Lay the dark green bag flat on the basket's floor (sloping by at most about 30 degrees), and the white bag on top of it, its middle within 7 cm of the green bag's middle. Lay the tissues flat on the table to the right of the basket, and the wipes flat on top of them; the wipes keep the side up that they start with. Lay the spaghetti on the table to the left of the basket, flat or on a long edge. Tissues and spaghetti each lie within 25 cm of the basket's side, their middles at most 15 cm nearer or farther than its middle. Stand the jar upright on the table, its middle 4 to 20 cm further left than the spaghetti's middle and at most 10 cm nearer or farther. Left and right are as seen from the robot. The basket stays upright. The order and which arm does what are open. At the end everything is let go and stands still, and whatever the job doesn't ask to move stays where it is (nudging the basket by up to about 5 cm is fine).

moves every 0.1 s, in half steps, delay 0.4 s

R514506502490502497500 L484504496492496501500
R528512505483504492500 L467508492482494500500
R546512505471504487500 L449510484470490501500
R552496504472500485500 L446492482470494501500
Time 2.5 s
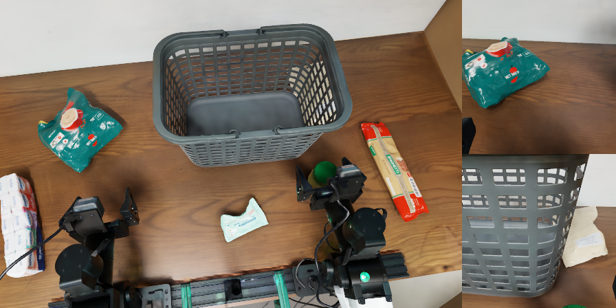C566 R550662317482515597598500519110 L426664299484521597599500516111

R554488504473494485500 L446476482476500501494
R550492504473488487500 L445476484476504499494
R550494502477484487500 L450480482478508500494
R554492500481484488500 L448480482482508500500
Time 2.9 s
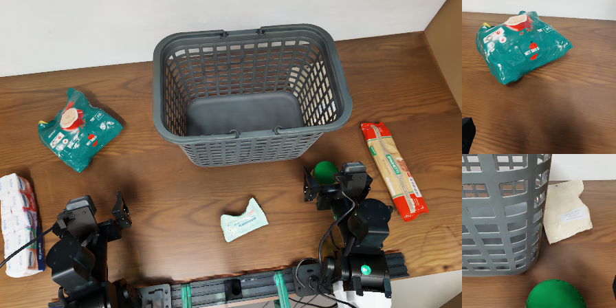C566 R559669318491532594600499509110 L417671296475536590597502526111

R554490502485482488500 L447478484486508502500
R558490502487482489500 L444478482488510501500
R564490501489482489500 L438478479488510501500
R564490501493482487500 L438478479492510503500
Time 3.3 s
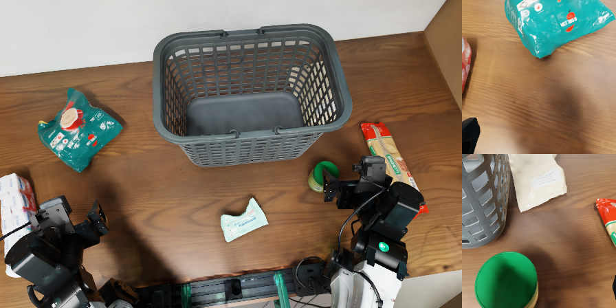C566 R571674316497553585600499504110 L405673290470555578594502534103

R568490502495482487500 L436480477493510505494
R573494498495482487500 L433482472494510503494
R573494498497482488500 L432482474494508503500
R575494496499482488500 L431482472495510506500
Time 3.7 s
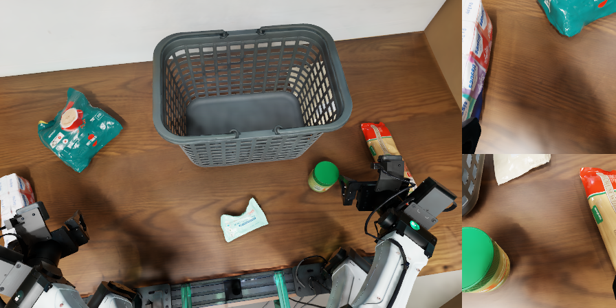C566 R582678313495566575600502505110 L395675284472566570593500537103

R577498494499482490500 L429486470497508506500
R577498494499484490500 L429486470497508506500
R577500494501484490500 L433490468498508504495
R575500494501484490500 L435490471500508504495
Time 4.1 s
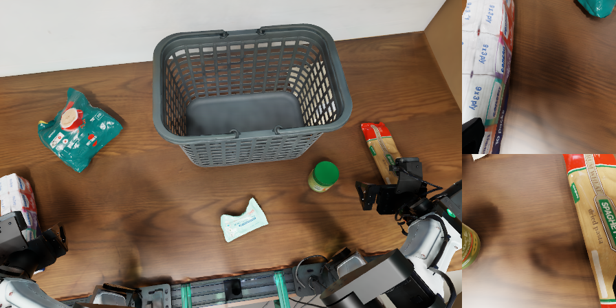C566 R594682310492573568600504508110 L385678277476573564593497538097

R557496498503486490500 L448488482501508506500
R550494500505488491500 L461484490503508508500
R544494499505490491500 L468482494505506507500
R546498499505492492500 L468482494505504507500
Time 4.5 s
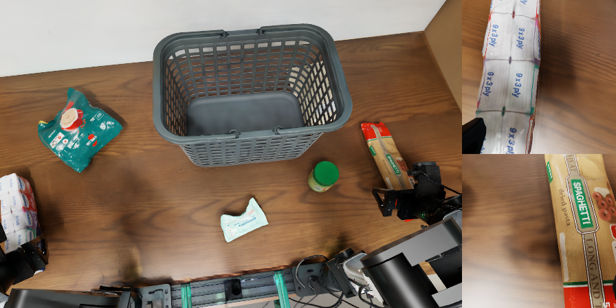C566 R605686307488577563599506512110 L376681270479577560592496538094

R538496500503492494500 L472482497506504505500
R532494502505492494500 L476480499506504505500
R530492501505494494500 L479480504508502505500
R530494501505496494500 L481478506508502505500
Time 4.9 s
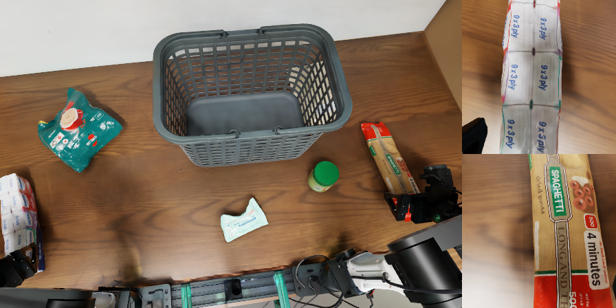C566 R612688305487578562599504516110 L371682266480579558593497536093

R530494501502496496500 L483478506508502505500
R530494501502496496500 L483478506508502505500
R530494501502496496500 L483478506508500505500
R524494501503496494500 L487482507506500505500
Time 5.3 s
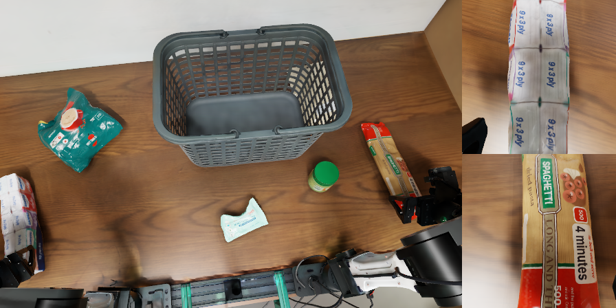C566 R616689304486578561598504518110 L370683265481579558594497535093

R520492502503498494500 L494490503
R516492504503498494500 L496494502
R516492504 L496496500
R516492504 L498500500
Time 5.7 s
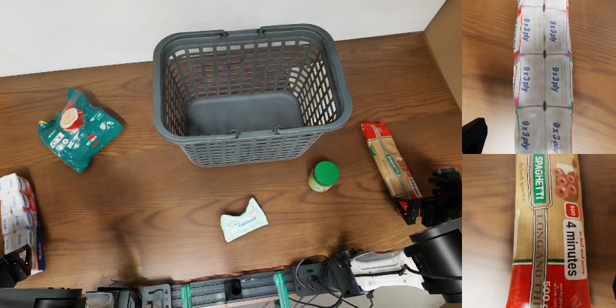C566 R618690304485578560598504519110 L368681266480578560594497535093

R514492504
R512492503
R508496503
R504498500
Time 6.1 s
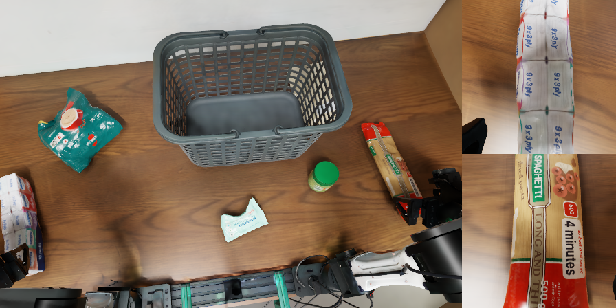C566 R618690304485578560598504520110 L368680266480577561594498534093

R500498500
hold
hold
hold
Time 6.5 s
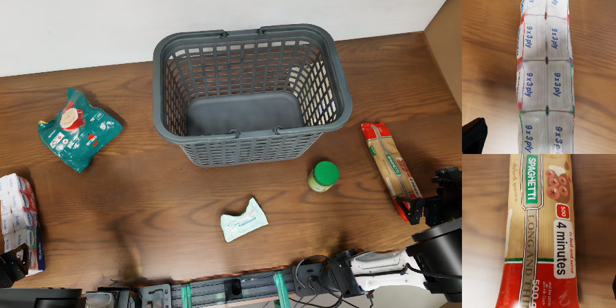C566 R620689304486578561598502520110 L368680266480577561594498534093

R500512514 L495516509
R499526526502500500500 L488530519
R494544540 L489550531
R479558548501500508500 L500568540499498490500
R465568544498502516500 L508576541498496486500
R460570538496504518500 L512576538496496485500
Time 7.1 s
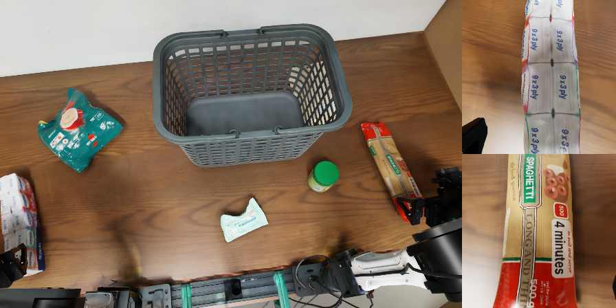C566 R621689305487578561598500521110 L365680266477576561594501535093

R460560530496504516500 L513564530496494485500
R465560524493502511500 L516556522496494485500
R473552511491502509500 L517540510495494487500
R480542502489502507500 L520528504495496489500
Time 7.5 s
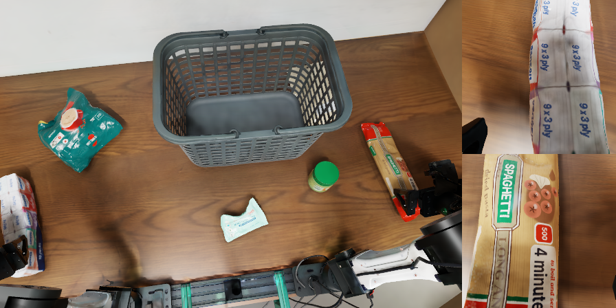C566 R623696313489577563597496522110 L360687273476575562594503533093

R479526490491504509500 L520520500495496491500
R481520492493504507500 L520520500497498494500
R479520492493504505500 L520520498497498494500
R479520492493504505500 L520518498497498494500
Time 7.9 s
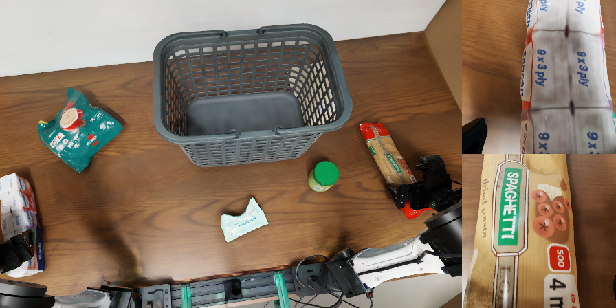C566 R621701318487575564597498522110 L360693277477575562594501534093

R481516494493502505460 L514512500497498494460
R492506497498500504460 L508508499498500496460
R498502500500500502460 L504506496498500498460
R496502500500500502460 L504504496498500498460
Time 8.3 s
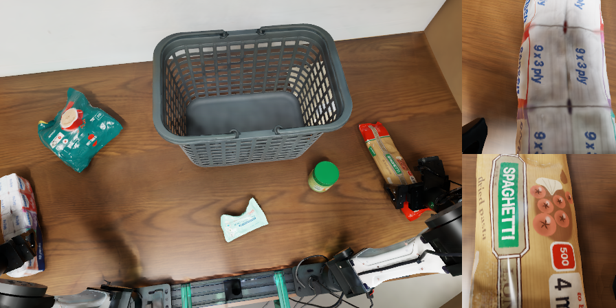C566 R620702317486576563598500521110 L361694277478576561594500535093

R496502500500500502460 L504504496498500498460
R496502500500500502460 L502504496498500498460
R496502500500500502460 L502504496498500498460
R496502500500500502460 L502504496
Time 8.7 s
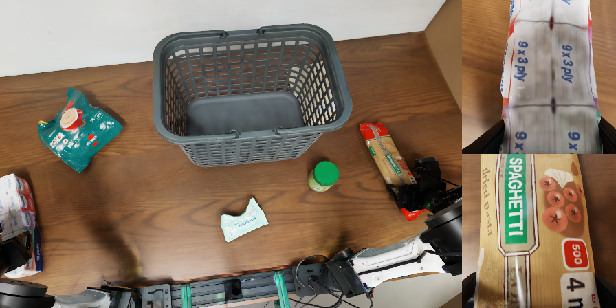C566 R619704317486577562598501520073 L362695277479576561594498535058

R496484500 L500486496
R496468500 L500470498
R500448500 L498448500
R506428503 L488430501499500508490
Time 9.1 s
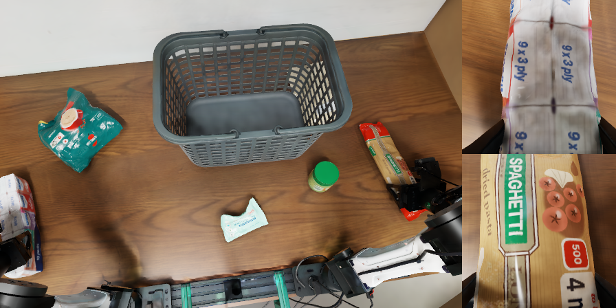C566 R619704317486577562598501520072 L362695277479576561594499535058

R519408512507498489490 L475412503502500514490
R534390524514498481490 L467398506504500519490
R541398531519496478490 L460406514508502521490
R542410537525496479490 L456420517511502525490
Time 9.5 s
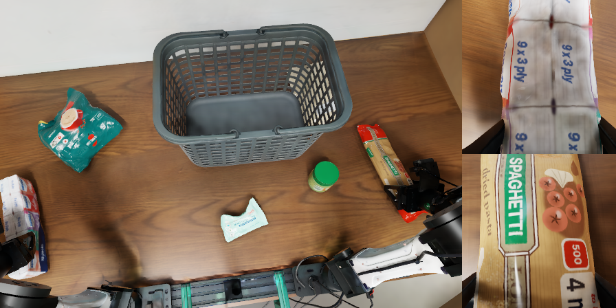C566 R616703314481579558598509519072 L366693276484579559593492535058

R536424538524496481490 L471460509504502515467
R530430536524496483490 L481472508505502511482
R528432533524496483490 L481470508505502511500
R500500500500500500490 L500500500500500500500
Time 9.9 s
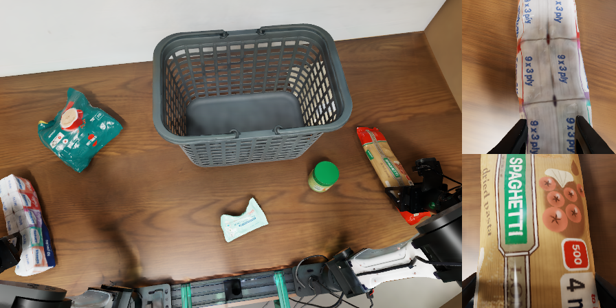C566 R614698312480582553598512518072 L365684276483579559593494536025

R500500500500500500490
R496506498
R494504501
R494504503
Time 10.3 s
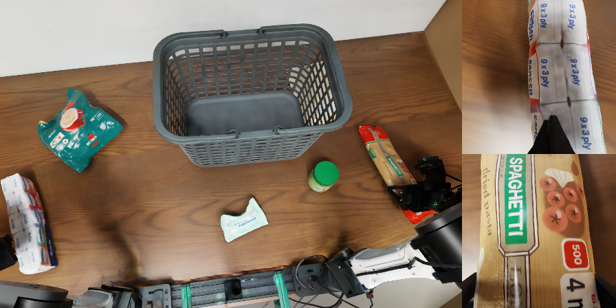C566 R616696312482582554598510518072 L365684276482579558593495536000

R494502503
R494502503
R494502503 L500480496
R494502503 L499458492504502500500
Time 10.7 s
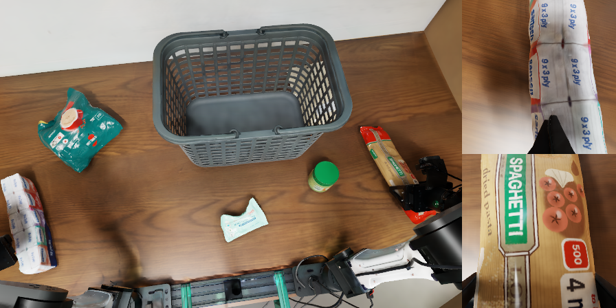C566 R616696312483583553598509518072 L364684276482579558593495536000

R494502503 L497438490502500504515
R494502503 L491422491499500512515
R494502503 L500446498493498511540
R496502502 L502474500487496509540
R496502502 L508496501483492504536
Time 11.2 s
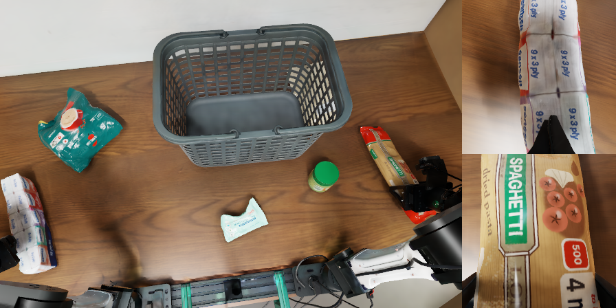C566 R616696312483583553598509518072 L367683275487581557593490536002

L510502501484492500518
L510506499486490498534
L512512497486490498528
L516514498488490497513
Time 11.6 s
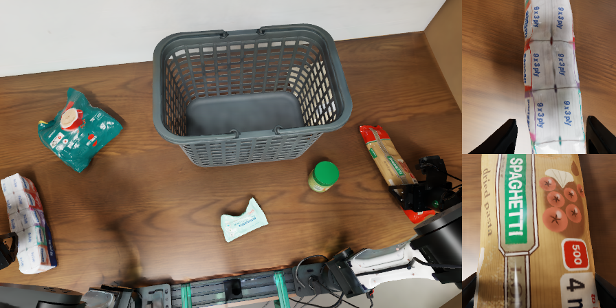C566 R616696312482582554598510518072 L368677274484583554593494537054

L516516498488492497500
L512512497492492499500
L508508497496494500500
L506504497
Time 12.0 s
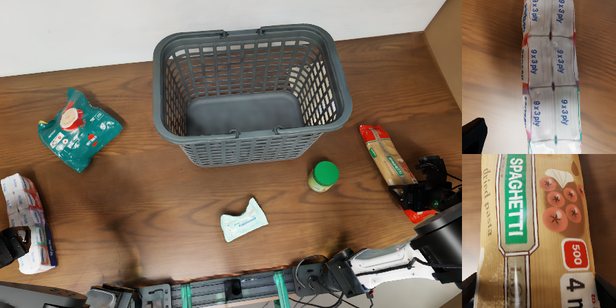C566 R616696312482582554598510518072 L369678275483586547592496540093

hold
hold
hold
hold
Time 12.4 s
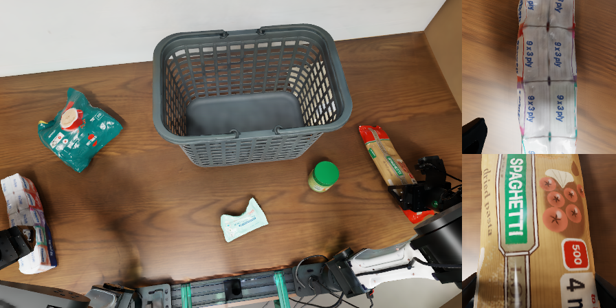C566 R615697312481582554598510518072 L370679274483588544591497542093

hold
hold
hold
hold
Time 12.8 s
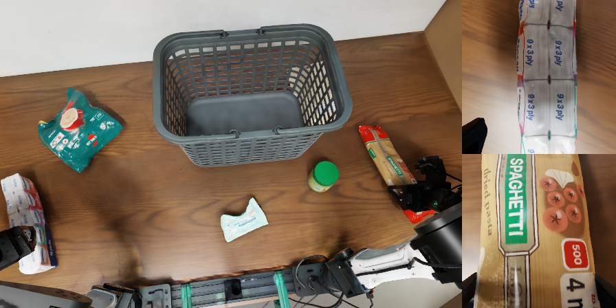C566 R615697312482582554598510518072 L371679274482588543590497543093

L495512508
L491524513
L490542519
L492560521497500494500
L496570522495500491500
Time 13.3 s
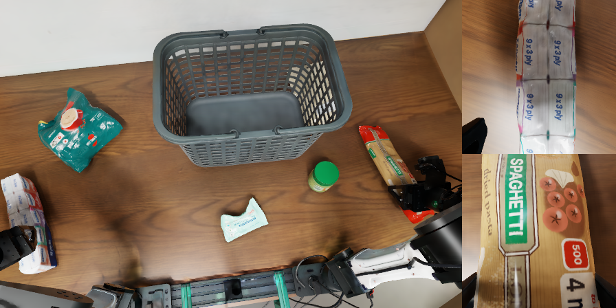C566 R615697312482582554598510518072 L371679274481588543590498543093

L496572520495498491500
L496566518495498491500
L496562516495496491500
L499552512497498492500
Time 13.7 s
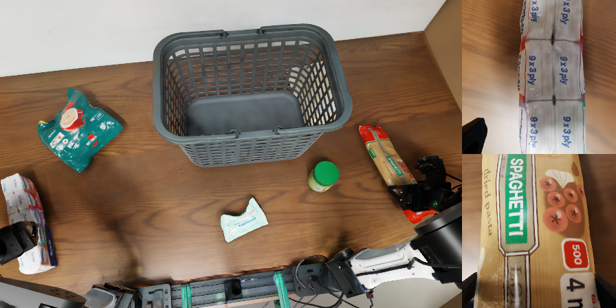C566 R615697312482582554598510518072 L368684278479587545591500542093

L501546508497498492500
L504532502497498492500
L504522498497498494500
L504516496
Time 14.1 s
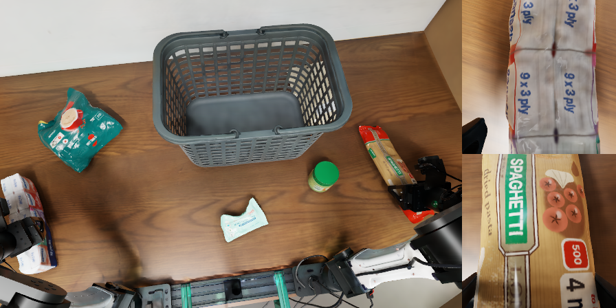C566 R615697312482582554598510518072 L366693282479588544591500542093

L504516496
L502516498
L502514498
L502512498498500496460
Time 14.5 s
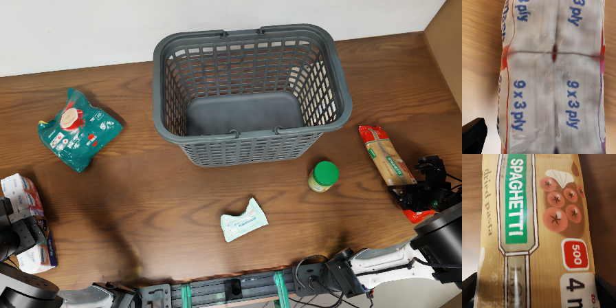C566 R615697312482582554598510518072 L366696283480588543590499543093

L500506500498500498460
L500502500500500500460
L500502500500500500460
L500502500500500500460
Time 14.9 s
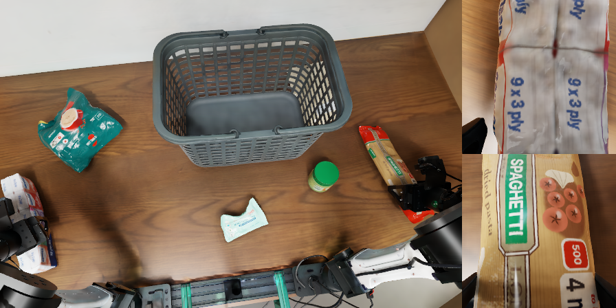C566 R615697312482582554598510518072 L366697283481589543590498543083

L500502500500500500460
L500502500500500500460
L500486500
L500468500
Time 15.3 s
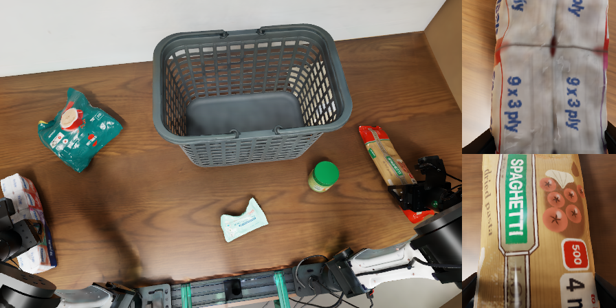C566 R615697312482582554598510518072 L366697283482589542590498543060

L498448500
L494428501
L487412507503500506490
L477398509507500513490
L468406517510500517490
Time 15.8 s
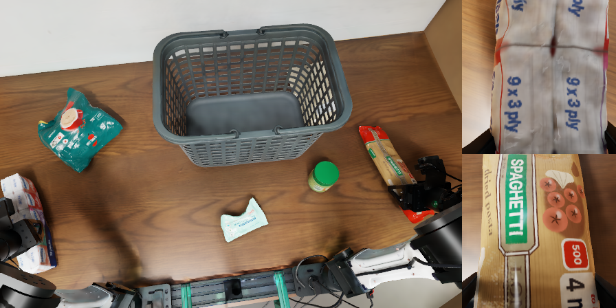C566 R615697312482582554598510518072 L367697283483589542590497543060

L468424519510502519490
L474444515508502515490
L481452512509502513490
L480452514509502513490
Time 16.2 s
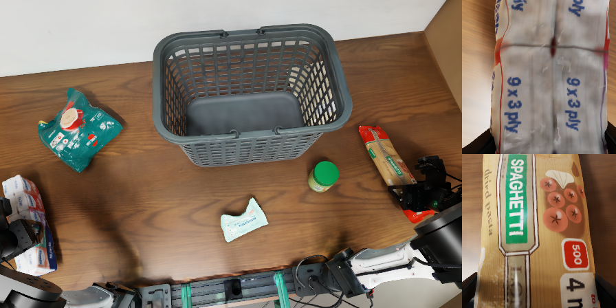C566 R615697312482582554598510518072 L370691281489592538590493544060

L480452514509502513490
L483456512509502513490
L489470509507502509490
L497488506
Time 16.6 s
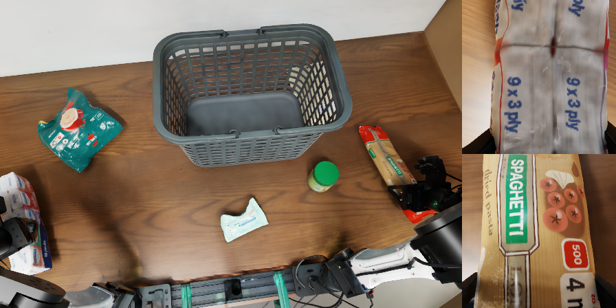C566 R615697312482582554598510518072 L369688281487591539590494544060

L500498504
hold
hold
hold
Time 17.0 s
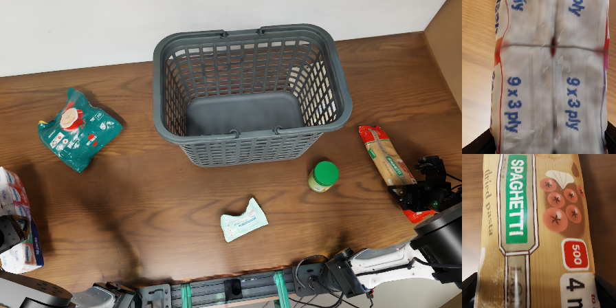C566 R615697312482582554598510518072 L366683283482589541590498544059

hold
hold
hold
L517496494498504500490
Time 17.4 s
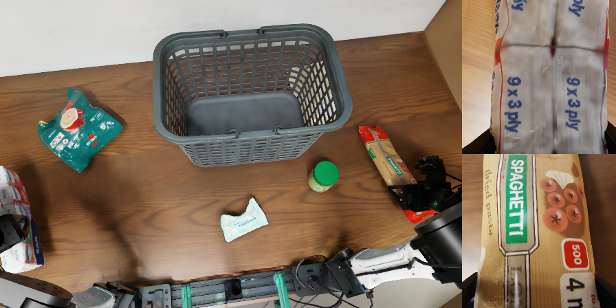C566 R615697312482582554598510518072 L366683283482589542590498543059

L535492490498510500490
L562488483498518500490
L581490477500524500490
L595502474498526496490
L599510477497530494490
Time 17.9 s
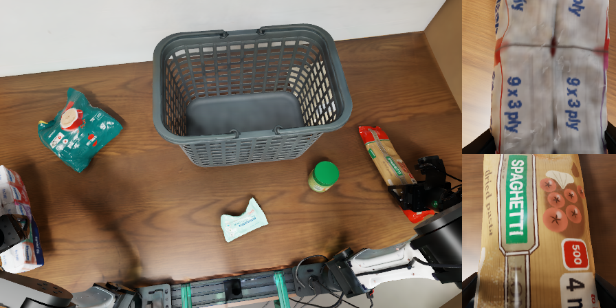C566 R615697312482582554598510518072 L367682283483589543591498542059

L601510479496530496490
L599510481498532496490
L600512487498534496490
L601514493499536494490
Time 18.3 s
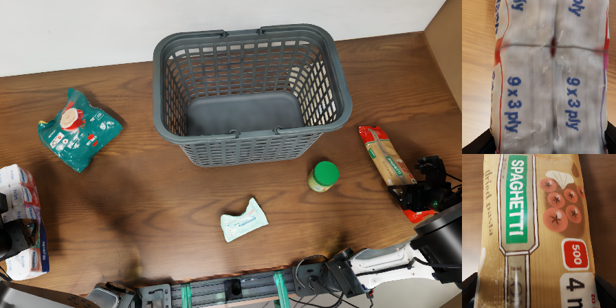C566 R615697312482582554598510518072 L377677280485588545595499532059

L605518500497538494490
L604518504497538494490
L602520507497540494490
L600524507497540492490
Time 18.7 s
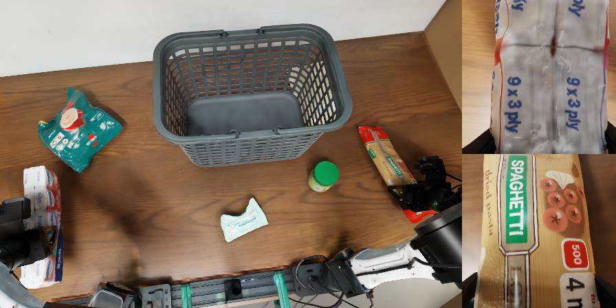C566 R615697312482582554598510518072 L391674277491588546599501517059

L600528509495542489490
L602528509495542489490
L602530509493544489490
L600530507493542491490
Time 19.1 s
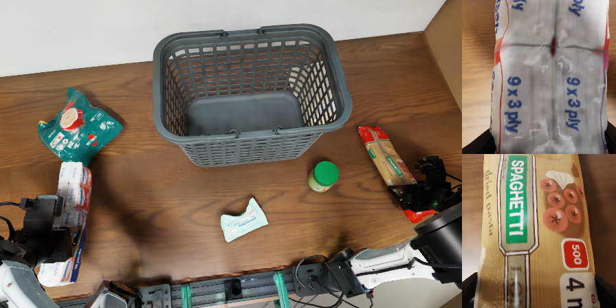C566 R615697312482582554598510518072 L405673279500588548600502495059

R502470500 L596532503491540491490
R502440500 L595532498489536491490
R508440505 L561532493489520493490
R520416504512494483490 L551532490489514495490
